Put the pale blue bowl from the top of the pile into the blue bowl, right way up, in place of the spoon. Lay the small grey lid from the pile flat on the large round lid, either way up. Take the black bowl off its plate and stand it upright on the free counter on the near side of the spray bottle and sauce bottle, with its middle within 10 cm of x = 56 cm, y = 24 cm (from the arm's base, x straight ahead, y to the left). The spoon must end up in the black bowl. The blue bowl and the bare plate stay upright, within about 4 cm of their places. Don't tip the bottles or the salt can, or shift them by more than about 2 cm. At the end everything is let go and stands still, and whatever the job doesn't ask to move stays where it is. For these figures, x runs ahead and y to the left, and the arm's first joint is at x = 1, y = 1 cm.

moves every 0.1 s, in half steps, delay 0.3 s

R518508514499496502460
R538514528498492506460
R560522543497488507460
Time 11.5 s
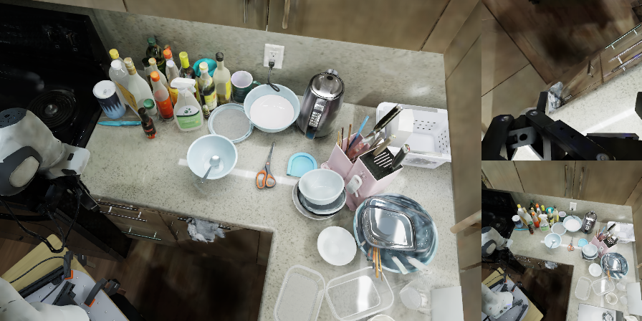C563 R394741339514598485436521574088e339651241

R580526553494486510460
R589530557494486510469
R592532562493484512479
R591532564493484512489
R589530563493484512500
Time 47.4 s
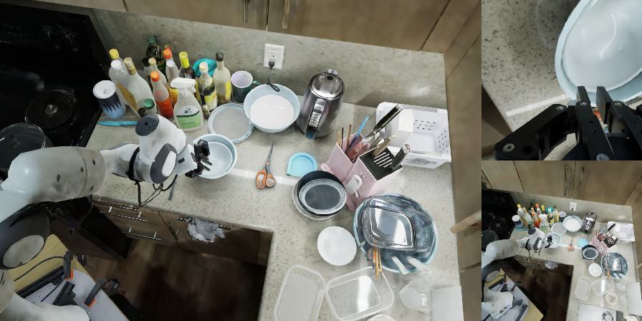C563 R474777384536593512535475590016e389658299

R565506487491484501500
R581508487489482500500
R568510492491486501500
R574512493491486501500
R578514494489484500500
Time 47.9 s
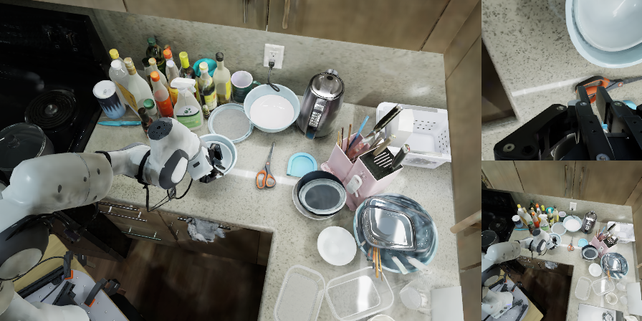C563 R486772377538592511527478594016e392657295

R587512491489482500500
R571514496491486501500
R573514494491486501500
R578514494491484501500
R588512490489482500500
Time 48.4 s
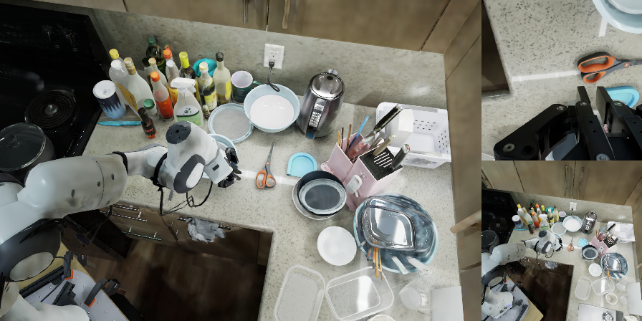C563 R500771372540591509518483597016e397660296

R571514494493486502500
R576514493494484500500
R578516494492484499500
R589514492492482499500
R572516496493486502500
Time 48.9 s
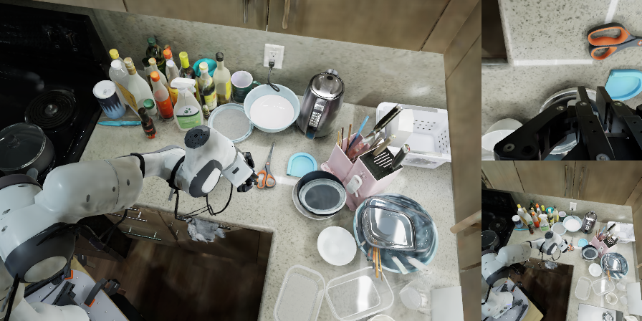C563 R513770367542590507510487599016e403663296

R576516493493484502500
R580516493491482501500
R590516490491480501500
R572518496493486502500
R577518496493486502500
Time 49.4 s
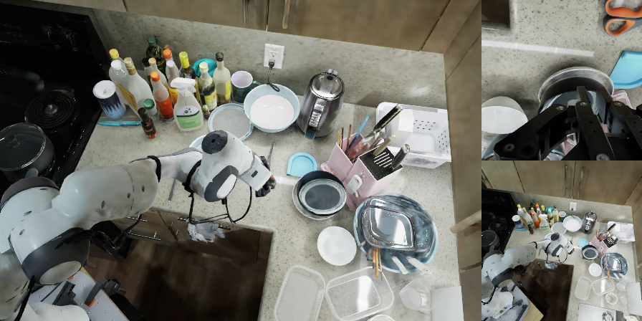C563 R527768363545589506501492600016e409667296

R581518495494484500500
R591518493492480499500
R575520495495484502500
R578520492495484502500
R582520494493484502500
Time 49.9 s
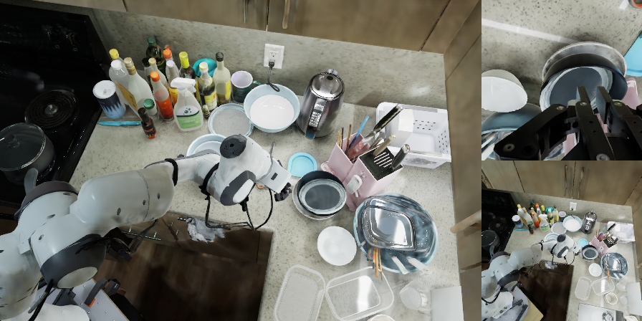C563 R540767359548588505493498600016e415673296

R592518491494482500500
R574520497496484500500
R579522495496484500500
R583522492494482500500
R592520491494482500500
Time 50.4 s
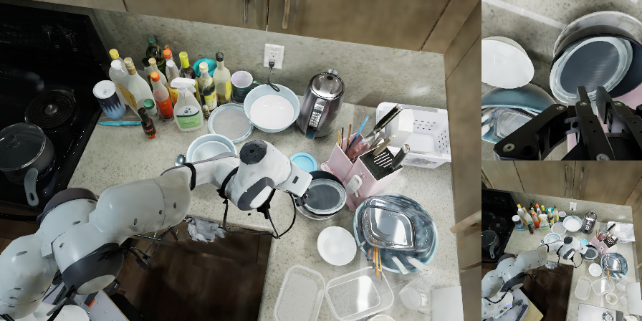C563 R556766354550586505483504599016e423681295

R575522495496484500500
R570530497497486501500
R563536499497486501500
R558538501499486502500
R551538501499488502500
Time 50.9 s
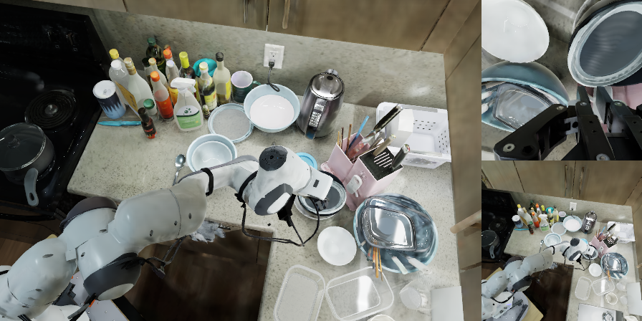C563 R568765350552585504477510597016e430689294

R539536505501490503500
R526540506503492503500
R516542508502494505500
R510544508502494505500
R508544507502494505500
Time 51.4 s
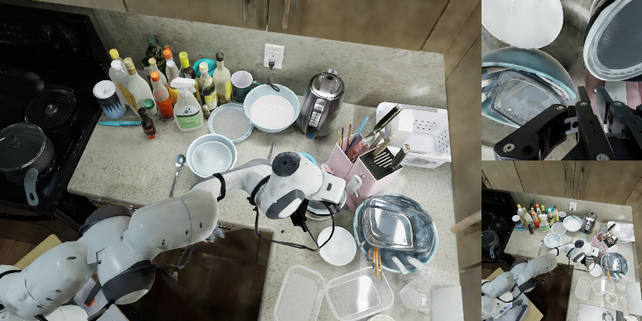C563 R576767348554584504472513595016e435699293

R504544506502494505500
R502544505502496505500
R500540504504496506500
R500536504505496504500
R502530505505496504500
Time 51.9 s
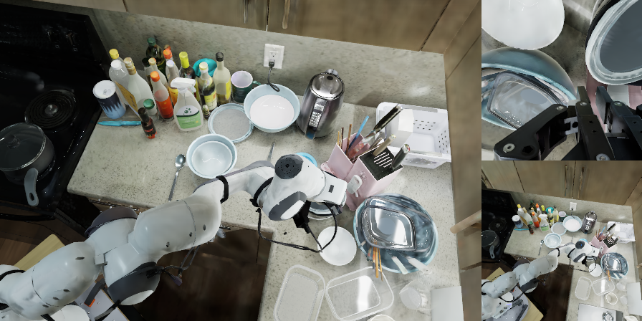C563 R578771348553584504471514595016e436704293

R502528507505496504500
R502526507505496504500
R501526509505496504500
R502526507505496504500
R502522505
R503516503
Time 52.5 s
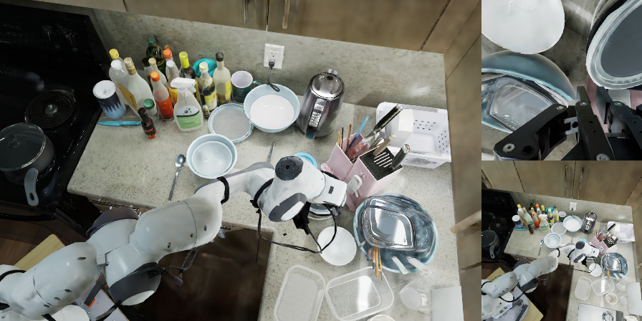C563 R578772348553585504471514595016e437705293

R503506503
hold
R499496502
R497496501
hold
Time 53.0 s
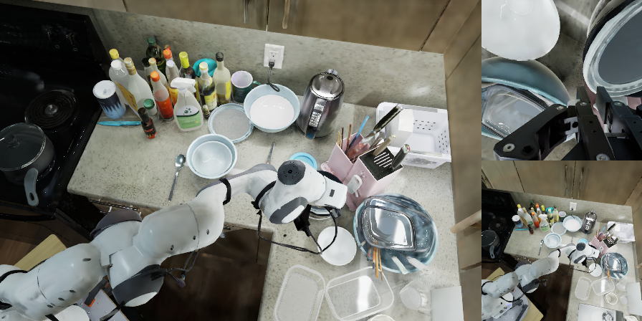C563 R578776348551586507469511594016e437708293

hold
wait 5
R501508498502492501520
R505516498504486500520
R507526498504484500517
R509532495505486498508
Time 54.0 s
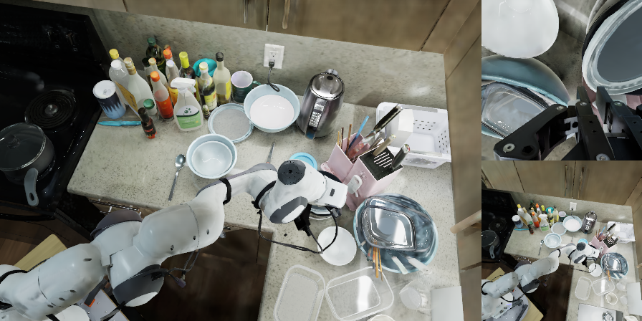C563 R578775349552585507469511594017e438708293

R508528497505492498500
R504526500503496497500
R502524501
R502516501
R502518501
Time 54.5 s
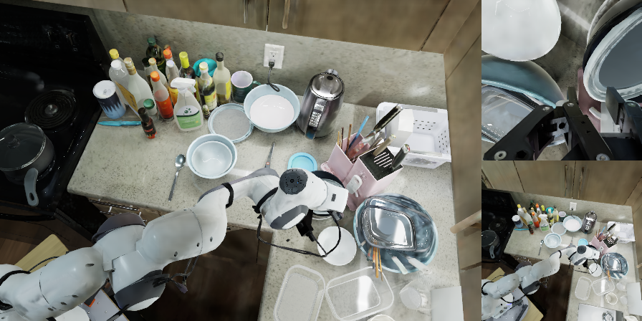C563 R578779348551585512462510592036e439709291

R503518499
R503516499
R503518499
R504518500
R505516498
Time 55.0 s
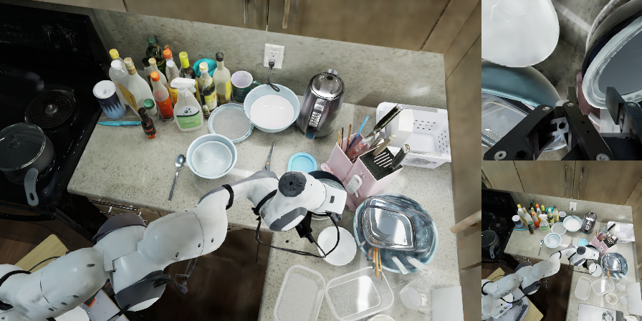C563 R578781348551585513462509592036e439709291

R505514498
R505510498
R505508498
R505506498
R505506498
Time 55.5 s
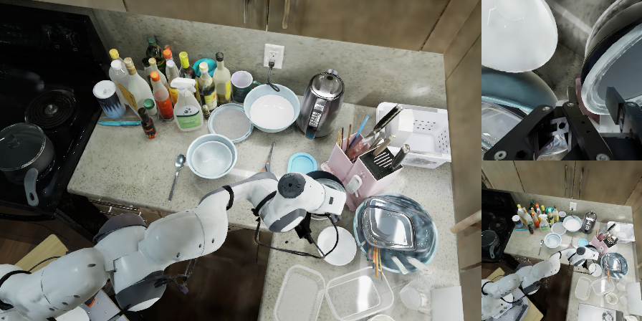C563 R578783348551585513461509592036e439710291

R505506498
R505506498
R503504497
R503502497
hold
hold
